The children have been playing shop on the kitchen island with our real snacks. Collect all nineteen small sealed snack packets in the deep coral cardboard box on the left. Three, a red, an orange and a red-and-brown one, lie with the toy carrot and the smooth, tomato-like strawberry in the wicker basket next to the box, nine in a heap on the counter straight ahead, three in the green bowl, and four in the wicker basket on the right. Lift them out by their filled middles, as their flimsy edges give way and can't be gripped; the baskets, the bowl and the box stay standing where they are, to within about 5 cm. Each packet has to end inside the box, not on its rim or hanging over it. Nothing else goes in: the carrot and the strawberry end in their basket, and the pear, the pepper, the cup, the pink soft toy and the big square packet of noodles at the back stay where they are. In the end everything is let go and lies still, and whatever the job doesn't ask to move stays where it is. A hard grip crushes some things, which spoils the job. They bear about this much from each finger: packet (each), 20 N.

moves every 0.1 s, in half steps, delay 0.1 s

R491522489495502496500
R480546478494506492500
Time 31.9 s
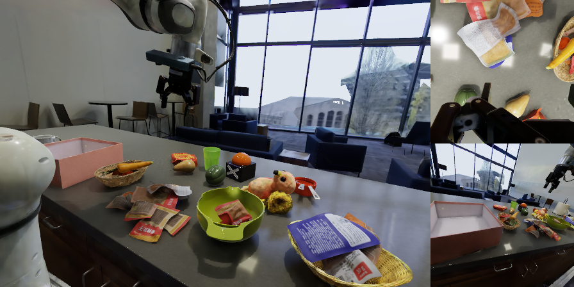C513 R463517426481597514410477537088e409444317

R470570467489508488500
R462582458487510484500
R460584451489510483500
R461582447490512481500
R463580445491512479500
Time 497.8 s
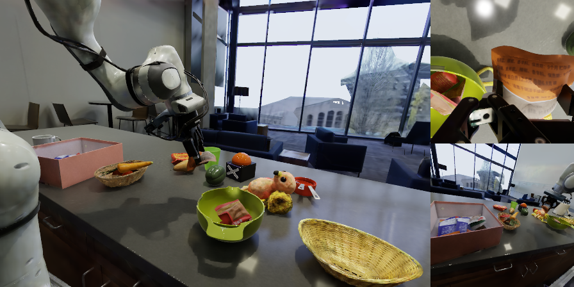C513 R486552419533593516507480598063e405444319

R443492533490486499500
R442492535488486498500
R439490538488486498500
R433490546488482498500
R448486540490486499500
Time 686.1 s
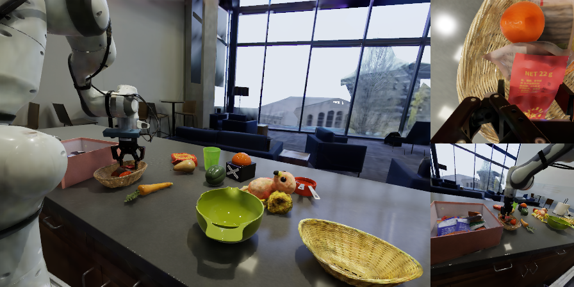C513 R406582467500600491400500497055e412457370

hold
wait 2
R500500500500500500506
R500500500500500500506
R500500500500500500505
hold
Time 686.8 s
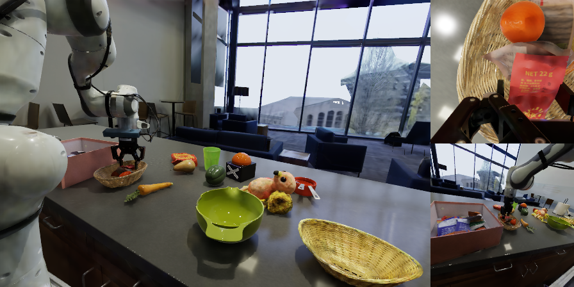C513 R406582467500600491400500497061e412457370

R500500500500500500493
R500500500500500500493
R500500500500500500495
hold
hold
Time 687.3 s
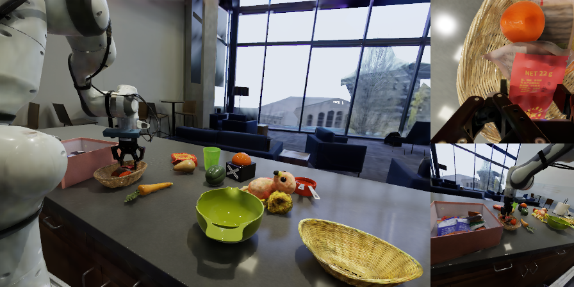C513 R406582467500600491400500497055e412457370

hold
R500500500500500500506
R500500500500500500506
R500500500500500500505
hold
R500500500500500500493
R500500500500500500493
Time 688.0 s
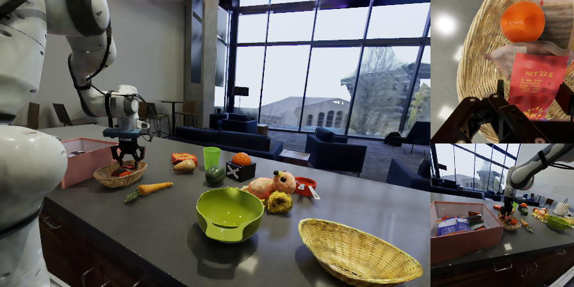C513 R406582467500600491400500497060e412457370

R500500500500500500495
hold
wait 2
R500500500500500500506
R500500500500500500506
R500500500500500500505
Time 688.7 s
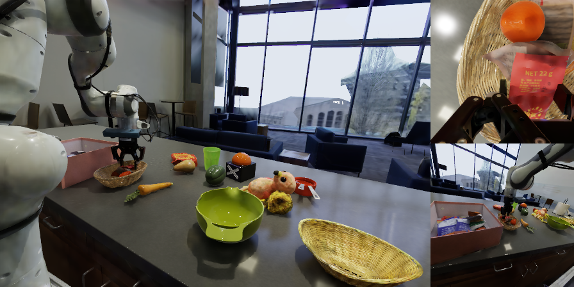C513 R406582467500600491400500497061e412457370

hold
R500500500500500500493
R500500500500500500493
R500500500500500500495
hold
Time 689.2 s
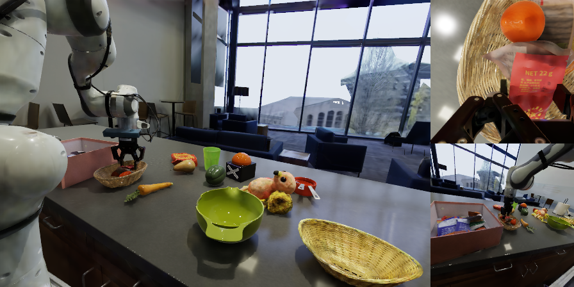C513 R406582467500600491400500497055e412457370

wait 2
R500500500500500500506
R500500500500500500506
R500500500500500500505
hold
R500500500500500500493
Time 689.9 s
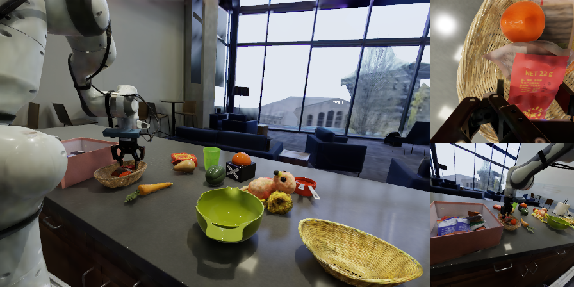C513 R406582467500600491400500497061e412457370

R500500500500500500493
R500500500500500500495
hold
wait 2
R500500500500500500506
R500500500500500500506
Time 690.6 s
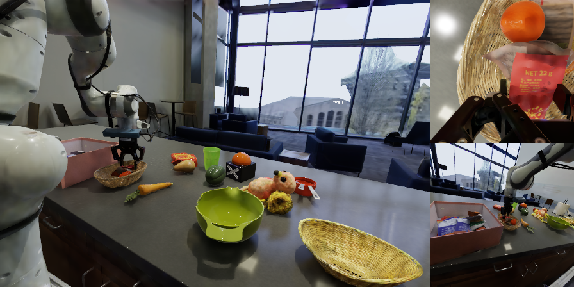C513 R406582467500600491400500497056e412457370

R500500500500500500505
hold
R500500500500500500493
R500500500500500500493
R500500500500500500495
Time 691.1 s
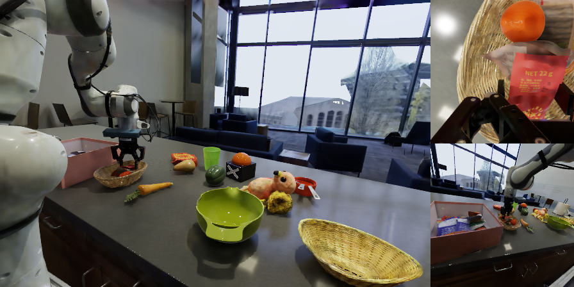C513 R406582467500600491400500497055e412457370

hold
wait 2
R500500500500500500506
R500500500500500500506
R500500500500500500505
hold
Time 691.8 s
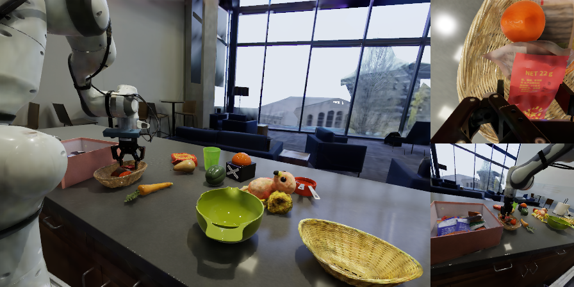C513 R406582467500600491400500497061e412457370

R500500500500500500493
R500500500500500500493
R500500500500500500495
hold
hold
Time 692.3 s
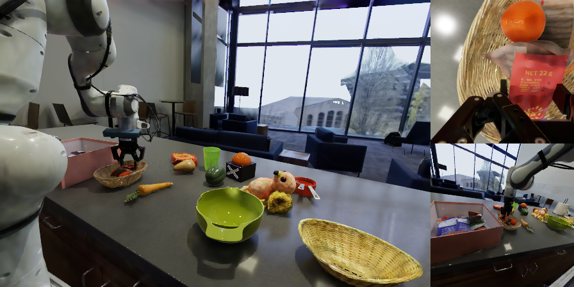C513 R406582467500600491400500497055e412457370

hold
R500500500500500500506
R500500500500500500506
R500500500500500500505
hold
R500500500500500500493
R500500500500500500493
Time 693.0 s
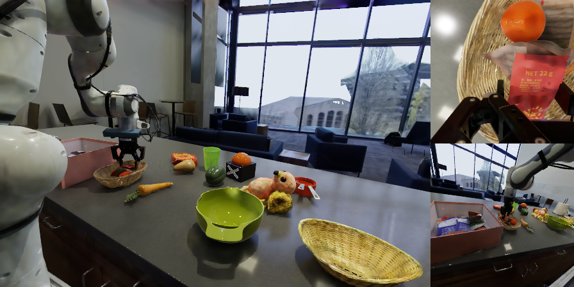C513 R406582467500600491400500497060e412457370

R500500500500500500495
hold
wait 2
R500500500500500500506
R500500500500500500506
R500500500500500500505
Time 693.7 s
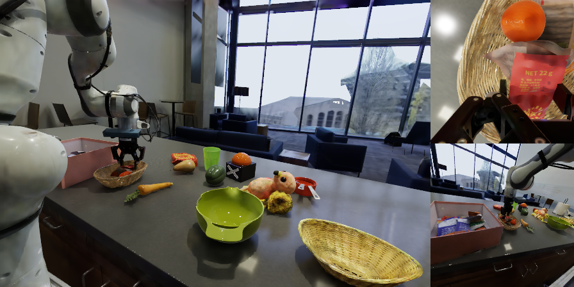C513 R406582467500600491400500497061e412457370

hold
R500500500500500500493
R500500500500500500493
R500500500500500500495
hold
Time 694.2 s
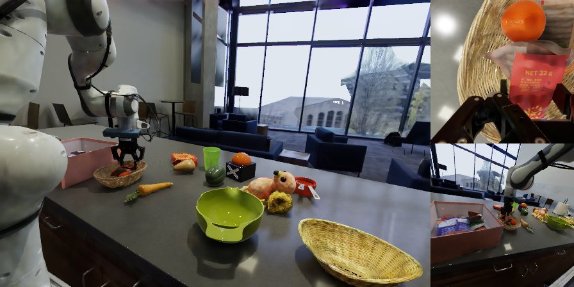C513 R406582467500600491400500497055e412457370

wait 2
R500500500500500500506
R500500500500500500506
R500500500500500500505
hold
R500500500500500500493
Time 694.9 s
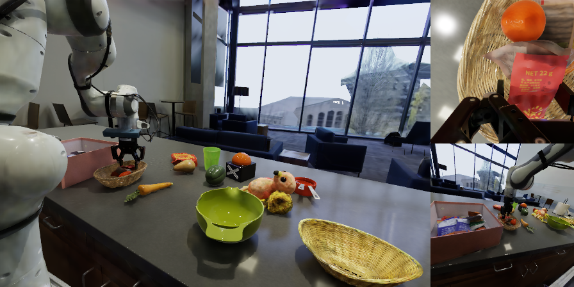C513 R406582467500600491400500497061e412457370

R500500500500500500493
R500500500500500500495
hold
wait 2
R500500500500500500506
R500500500500500500506
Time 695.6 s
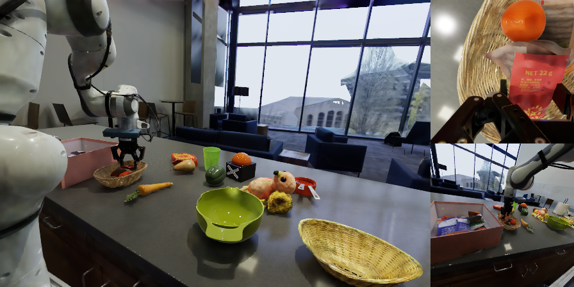C513 R406582467500600491400500497056e412457370

R500500500500500500505
hold
R500500500500500500493
R500500500500500500493
R500500500500500500495
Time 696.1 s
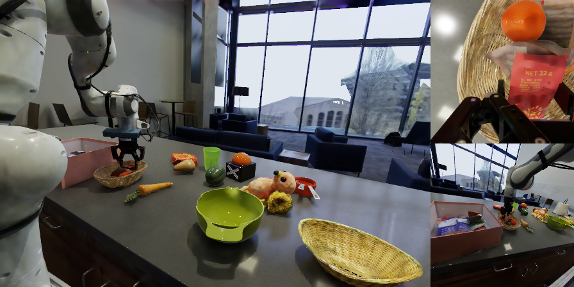C513 R406582467500600491400500497055e412457370

hold
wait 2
R500500500500500500506
R500500500500500500506
R500500500500500500505
hold
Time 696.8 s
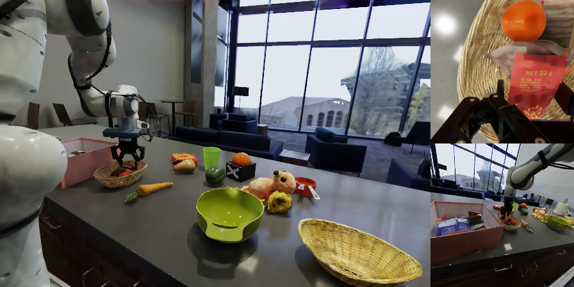C513 R406582467500600491400500497061e412457370

R500500500500500500493
R500500500500500500493
R500500500500500500495
hold
hold
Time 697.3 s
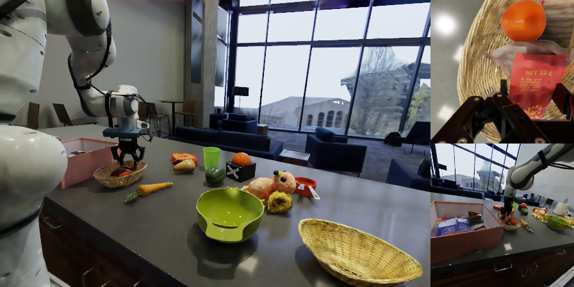C513 R406582467500600491400500497055e412457370

hold
R500500500500500500506
R500500500500500500506
R500500500500500500505
hold
R500500500500500500493
R500500500500500500493
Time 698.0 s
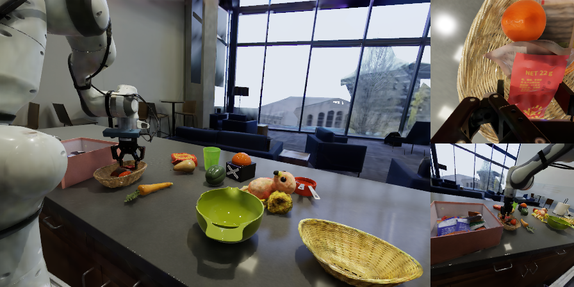C513 R406582467500600491400500497060e412457370

R500500500500500500495
hold
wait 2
R501500498500500500506
R501500498500500500506
R501500498500500500505
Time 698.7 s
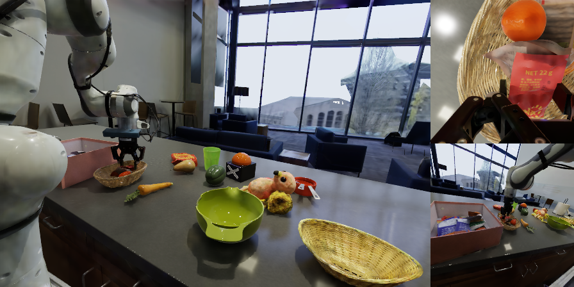C513 R406582467500600491400500497061e412457370

hold
R501500498500500500493
R501500498500500500493
R500500500500500500494
hold
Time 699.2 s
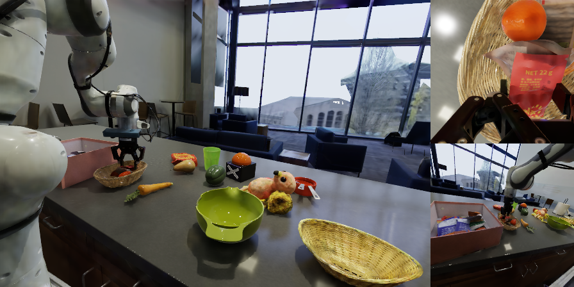C513 R406582467500600491400500497055e412456369

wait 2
R500482500
R500464500
R500436500
R500410497
R498388496
R497376495
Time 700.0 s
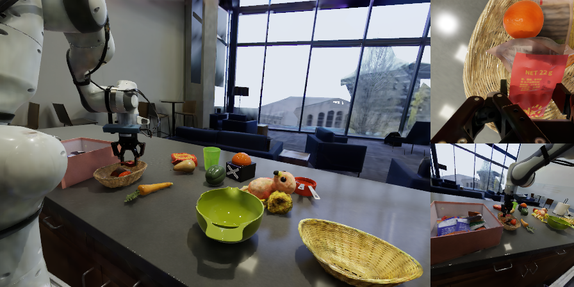C513 R406574468501600492400501497055e412455367

R497406495
R496440492
R496472492
R497492495
R497496495
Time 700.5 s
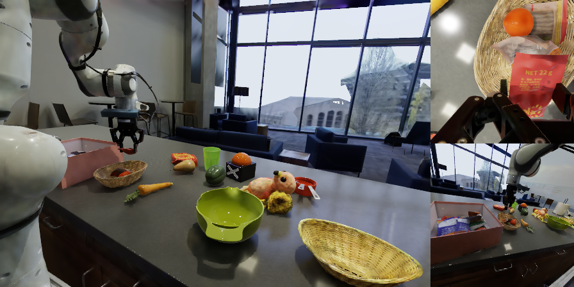C513 R406563468502600493400501497055e411452361

R497496495
R497496497
R497494500
R499494502
R499494502
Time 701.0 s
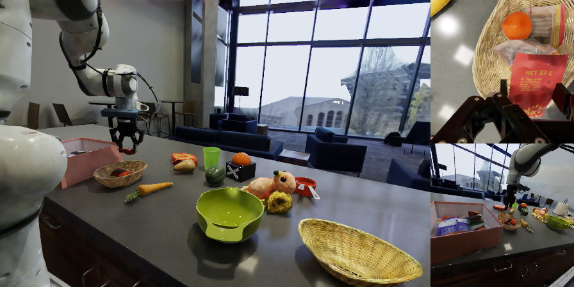C513 R406563467500600491400500497055e411452361

R500498503
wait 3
R495476503502504501500
R489450507505506504500
R466440519507510504500
R447438529510512503500
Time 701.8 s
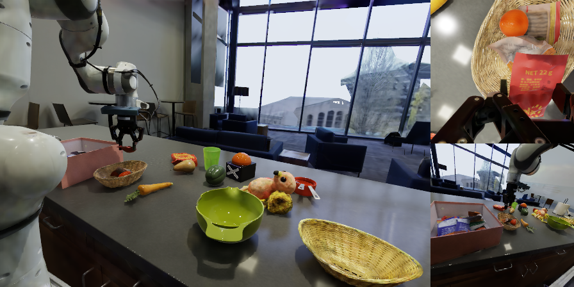C513 R404558469498600493400498498055e411452361

R433446533510514503500
R422466537510514503500
R416484541509516505500
R413496547509516505500
R433504543507514504500
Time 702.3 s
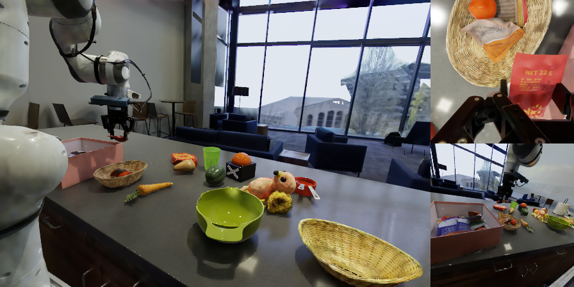C513 R391550474495600499400495503055e409452361

R432510550509514502500
R428512557510514503500
R418510564512516505500
R432510553510514503500
R429510553510514503500
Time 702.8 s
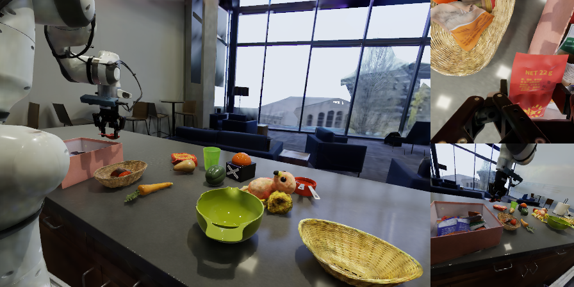C513 R378550481492600503401491508055e407454365

R427510556512514505500
R419508562512516505500
R432508553510514503500
R430510556510514503500
R427510559510514503500
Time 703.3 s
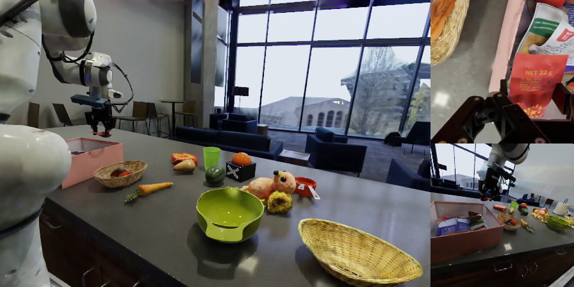C513 R365550488488599508402487514055e404457370

R418510564513514503500
R434510554512512502500
R431512557512512502500
R430510559512514502500
R421510567513516500500
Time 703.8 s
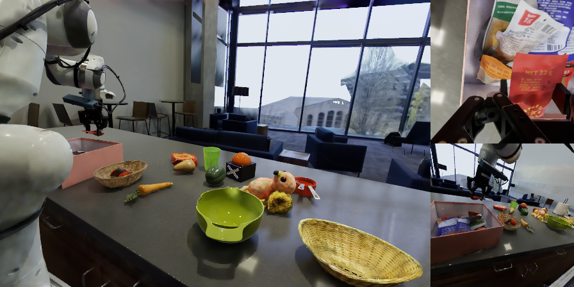C513 R352550495483598513404481518055e401461376

R435510555511512499500
R431514557511512499500
R430516562513514500500
R422518568514516502500
R437518559513512500500
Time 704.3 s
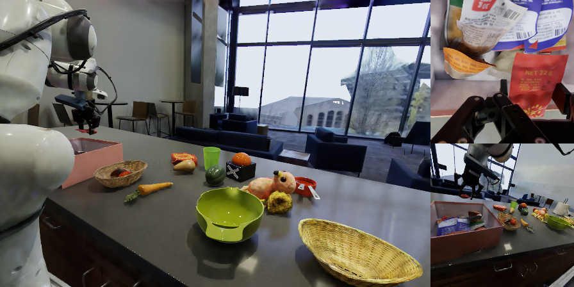C513 R339550503481596518406477523055e397467381

R440538556513512500500
R444554555513514500500
R441570558514516502500
R454558545511512499500
R466570537510508498500
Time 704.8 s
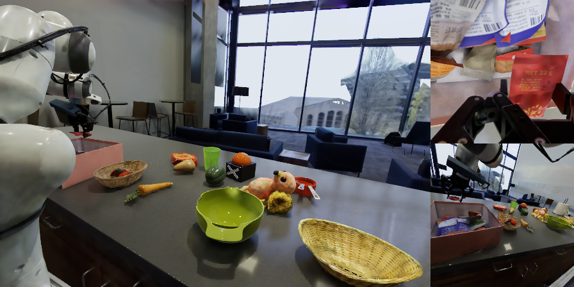C513 R328558509478595523408472527055e392474387

R477574530508506496500
R485576527507506495500
R488574524508506494500
R488552521508504494500
R489544517508504494500
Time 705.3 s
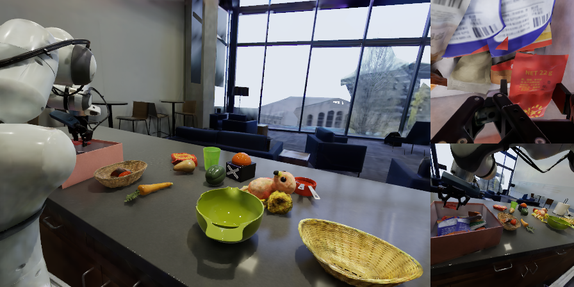C513 R326570512477594524409471528055e390480391

R490536515508504494500
R493536515508504494500
R493534515508504494500
R494534513508504494500
R494532513506504492500
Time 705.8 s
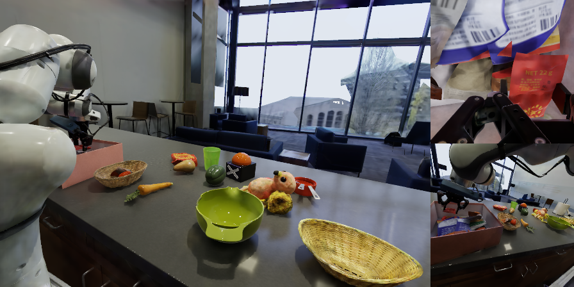C513 R325575512477594524409470528055e389483393

R493530512506504492500
R493528512508504494500
R493524512508504494500
R493520512508504494500
R495516512507504495500
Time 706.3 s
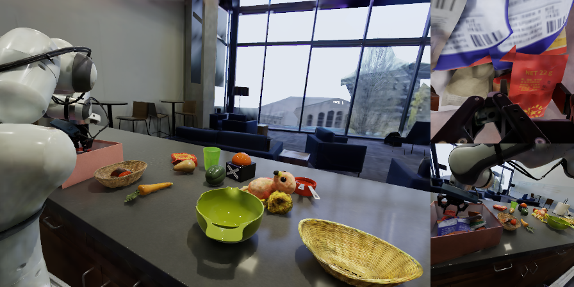C513 R325578512477594524409471528055e389485393

R495512512507504495500
R495510512505504494500
R495510509505504494500
R495510509505504494500
R495510506505502494500
R496508505505502497500
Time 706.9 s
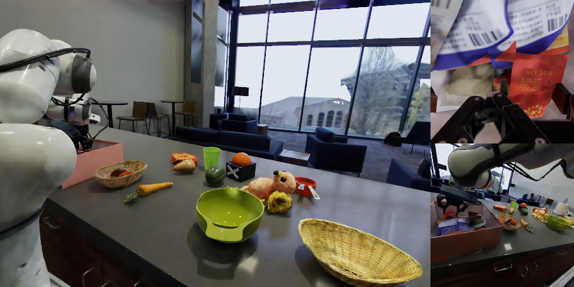C513 R325579513479594526409472529055e388486394

R497504503
hold
R504500501
R504500498
hold
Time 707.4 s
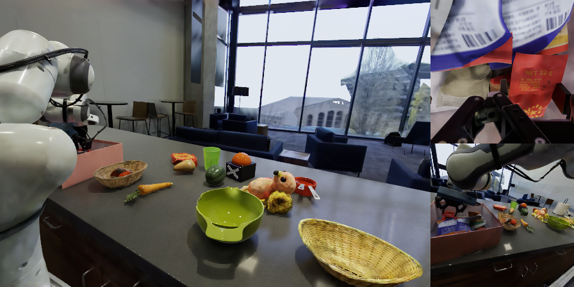C513 R324580514480594528409472529055e387486394

hold
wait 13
R501496498
R500496497498498499516
R500494497498498499516
R502486494498498499514
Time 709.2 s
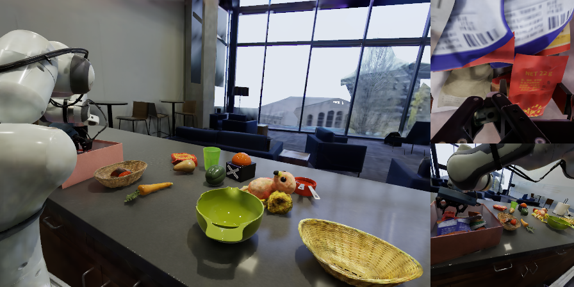C513 R324580514480594528409472529065e387486393

R504478493498498499505
R508454491
R510436488
R521406481497498500508
R533384473496498499508
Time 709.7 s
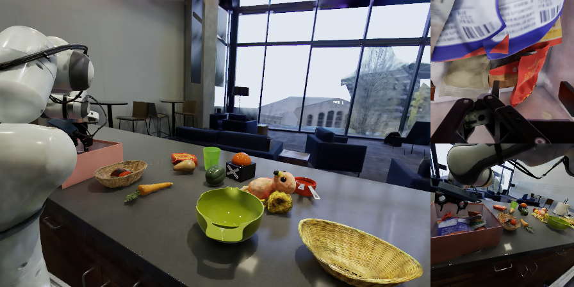C513 R325572514480594529409471529071e388482391

R550396459491492495507
R565416447488484490500
R570438441485480490500
R550466453488484493500
R551484452487482494500
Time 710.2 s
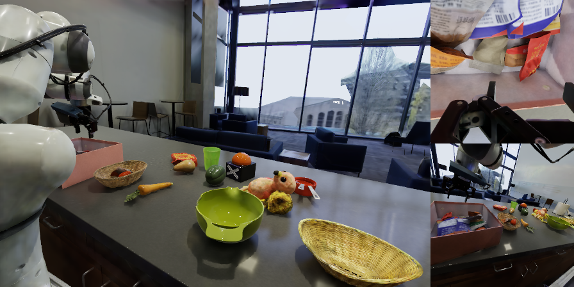C513 R337555508485596524405479524078e393472385

R555498447484480494500
R566502440482476493500
R551498452485482496500
R554494451486482498500
R556494445484480497500
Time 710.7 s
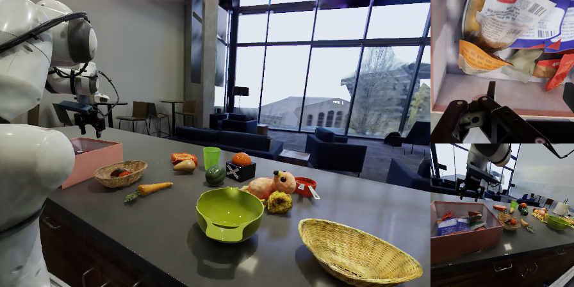C513 R349556501489598515402487515078e398466381

R566496440483476496500
R550496453486482498500
R550494453487482500500
R552494450484480500500
R563496443483476499500
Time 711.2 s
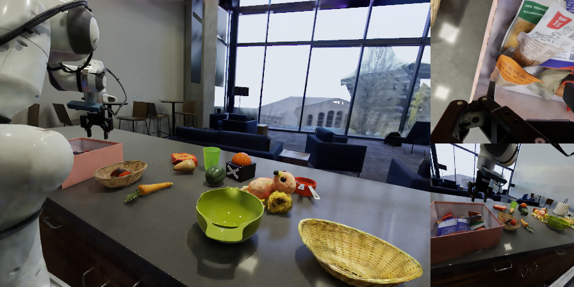C513 R361556492494600506400494504078e401463377

R547494456486482501500
R549492457486482501500
R551492454486480501500
R559492448484476500500
R546492460487482503500
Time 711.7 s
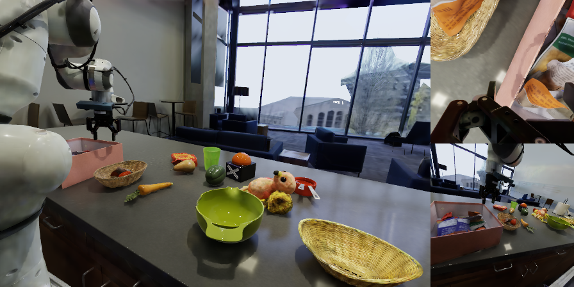C513 R374557484498600497400498492078e404460374

R550494459487482503500
R554496457486480501500
R565498450483476501500
R549496463487482503500
R552506466487482500500
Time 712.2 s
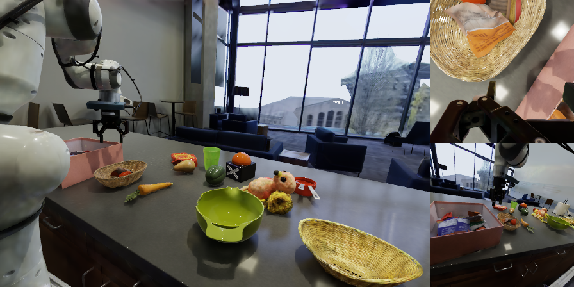C513 R386558475501599487402498481078e407457371

R554518464487480500500
R556526461484478500500
R548522470487480500500
R538524480490484499500
R527524489494488500500
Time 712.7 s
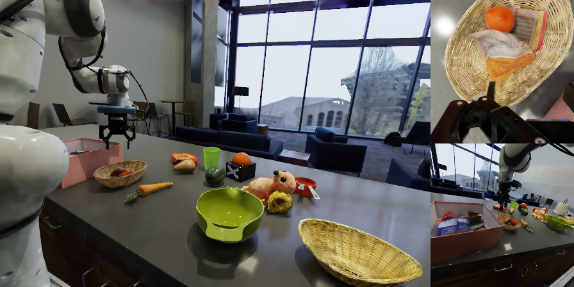C513 R396563468503598479404497471078e409457370

R519526493496490499500
R517524499497492500500
R515522504500492500500
R512518510502494501500
R511518515502494501500
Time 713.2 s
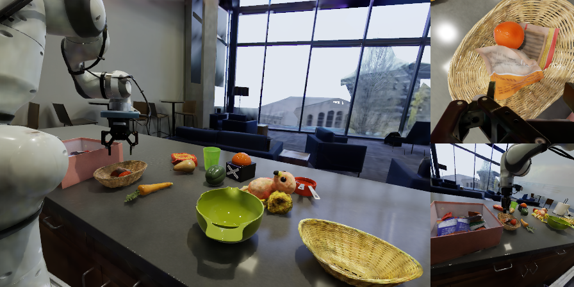C513 R399568463505597475405497468078e410457370

R510518516
R509518518502494501500
R507518519
R505514522
R502510525
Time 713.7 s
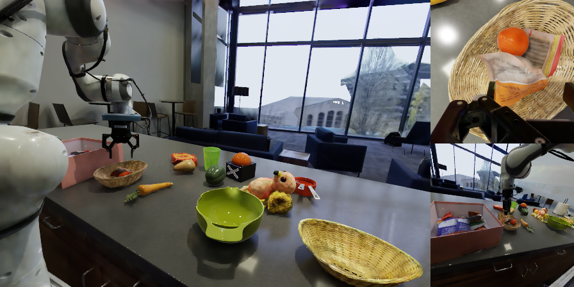C513 R401570462506596474406496466078e410457370

R501506527
R501504527
R501502524
R499502520
R497500516
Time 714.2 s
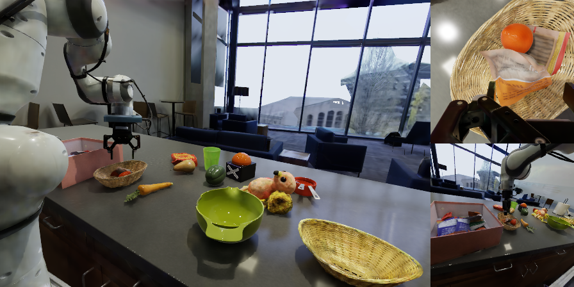C513 R401571463505597475406496465078e410457371

R495498512
R498498506
hold
hold
R500498494
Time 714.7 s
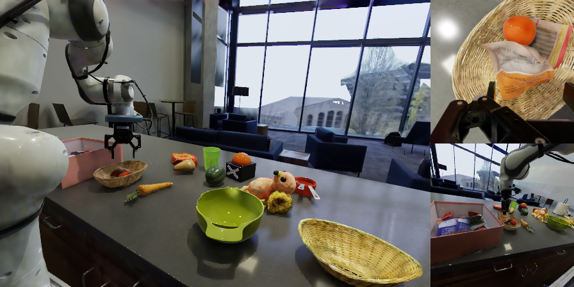C513 R401571466505597476407496465078e410458372

R500498494
R500498494
R500498494
R501498496
R501498496
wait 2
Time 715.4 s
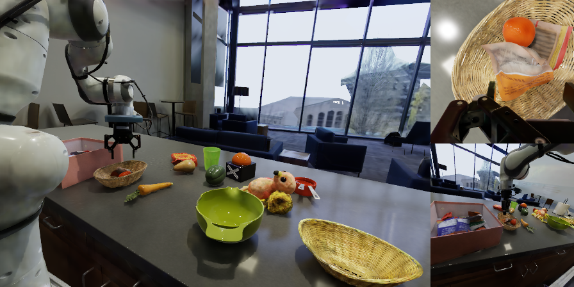C513 R401571465505597475407496465078e410458372

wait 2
R501504498499498504500
R504508498496494507500
R506514500494492510500
R507518501494492513500
R505522504494492516500
R502522504494494516500
R497522503494494516500
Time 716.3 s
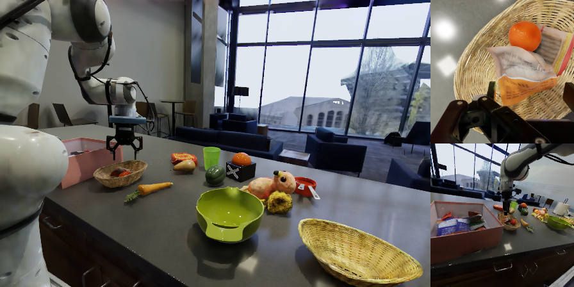C513 R403573464504596473409492459078e411459373

R493522502493494518500
R492522501493492518500
R492524501493492520500
R492524501493492520500
R492524501493492520500
